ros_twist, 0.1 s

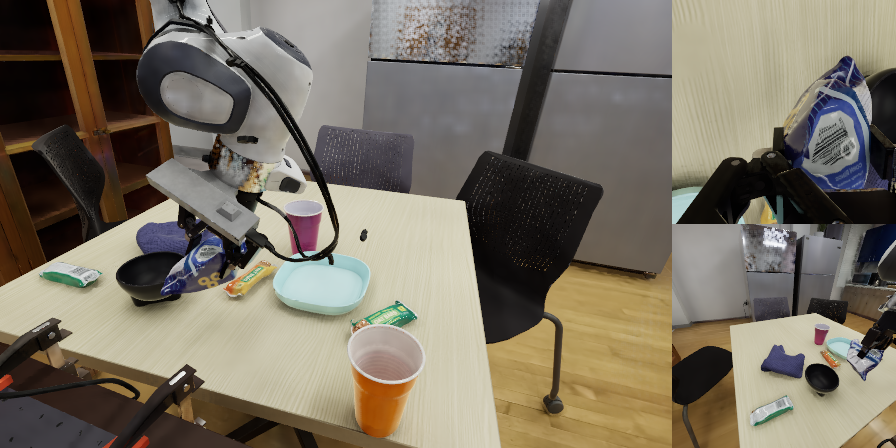R 407 0 129, -1 42 -91, 1 91 41, 61. Camera 6 -339 436, 86 28 -43, 32 -95 4

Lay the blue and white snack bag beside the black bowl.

twist: {linear: {x: -0.004, y: 0.000, z: -0.101}, angular: {x: 0.00, y: 0.00, z: 0.00}}
gripper: {position: 0.022}
